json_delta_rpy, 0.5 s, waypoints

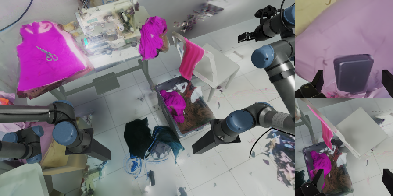R 374 -530 408, 47 0 -88, 1 -100 1, 88. L 93 892 -161, 26 21 -94, -62 78 0, 87. Camera -254 24 1093, 44 -1 -90, -7 -100 -2

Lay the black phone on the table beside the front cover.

{"left": {"position": {"x": 7.5, "y": 6.9, "z": -26.1}, "rotation": {"roll": 0.1, "pitch": 0.1, "yaw": 0.0}}}
